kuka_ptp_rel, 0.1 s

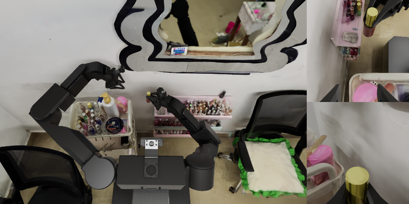R joints -42 22 38 -115 -54 0 48, 442 19 309, 51 85 -17, 86 -52 -1, 19. L joints 108 -48 -97 82 111 -50 -63, 458 163 392, 6 -64 -76, -100 -9 0, 39. Camera -171 -1 1218, 53 -1 -85, 1 -100 1

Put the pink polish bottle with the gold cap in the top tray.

R: PTP_REL {A1 -2.98, A2 -0.84, A3 0.75, A4 3.98, A5 -3.84, A6 5.02, A7 0.11}
R: GRIP(4.8)
L: PTP_REL {A1 -0.90, A2 3.24, A3 0.55, A4 -1.50, A5 -0.10, A6 -2.10, A7 0.42}
L: GRIP(40.0)
